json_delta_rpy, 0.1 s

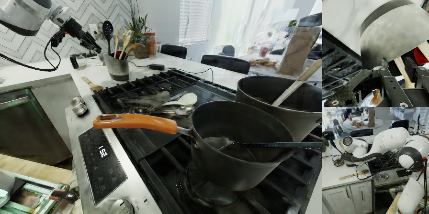R 622 -101 187, 44 -45 -78, 87 43 25, 32. Camera -50 -633 311, 80 22 -55, 24 -97 -3

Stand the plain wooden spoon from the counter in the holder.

{"arm": {"position": {"x": -3.7, "y": 3.3, "z": -5.0}, "rotation": {"roll": 2.6, "pitch": 0.5, "yaw": -3.1}, "grip": 0.35}}
